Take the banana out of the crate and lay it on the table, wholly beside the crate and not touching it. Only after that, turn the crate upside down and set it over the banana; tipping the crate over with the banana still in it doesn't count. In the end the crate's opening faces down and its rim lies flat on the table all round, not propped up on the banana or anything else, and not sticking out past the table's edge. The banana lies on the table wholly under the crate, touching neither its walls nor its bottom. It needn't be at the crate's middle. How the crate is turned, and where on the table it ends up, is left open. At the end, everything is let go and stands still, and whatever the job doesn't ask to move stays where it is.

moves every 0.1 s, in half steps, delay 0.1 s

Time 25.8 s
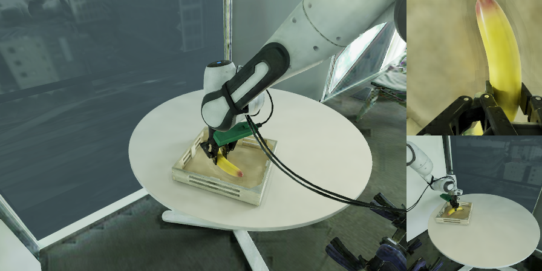C534 R506631405499600502409500458034e577503331

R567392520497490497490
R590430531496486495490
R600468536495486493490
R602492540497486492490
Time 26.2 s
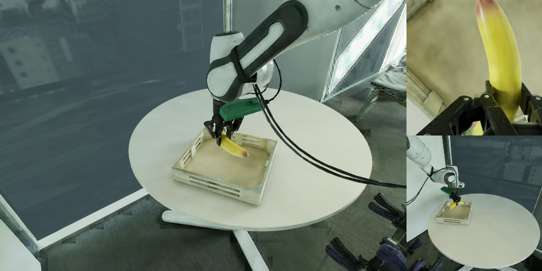C534 R512615409497600502410498456034e583493330

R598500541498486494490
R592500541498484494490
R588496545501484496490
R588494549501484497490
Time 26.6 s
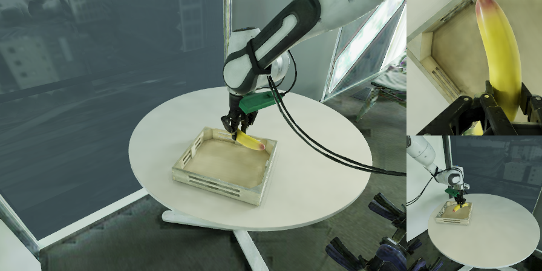C534 R525616416499600500412499452034e588490333

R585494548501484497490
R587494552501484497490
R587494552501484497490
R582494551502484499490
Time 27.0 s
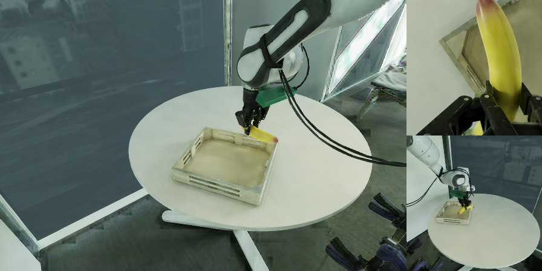C534 R538615423499600499415499447034e593489336

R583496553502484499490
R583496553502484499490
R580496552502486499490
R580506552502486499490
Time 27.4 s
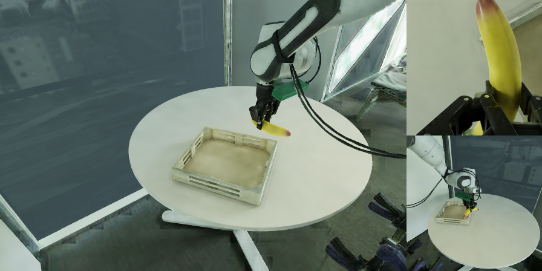C534 R550615431499600499418499443034e597489339

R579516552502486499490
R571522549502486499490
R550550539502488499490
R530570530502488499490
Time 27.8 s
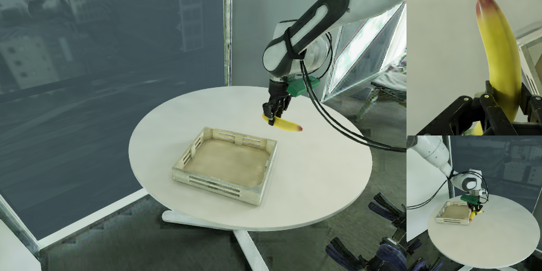C534 R562616437499600499421499439034e602489343

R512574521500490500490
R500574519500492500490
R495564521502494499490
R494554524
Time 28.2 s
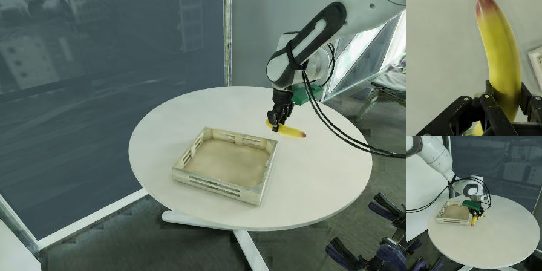C534 R566625437500600499422499437034e602493346

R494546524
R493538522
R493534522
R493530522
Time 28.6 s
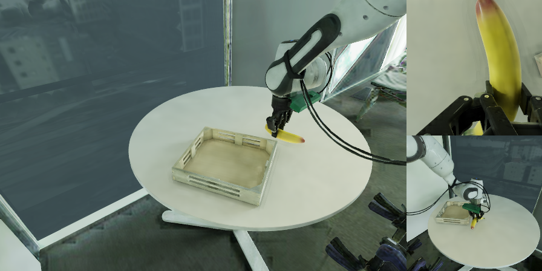C534 R566631438500600499422499437034e601497347

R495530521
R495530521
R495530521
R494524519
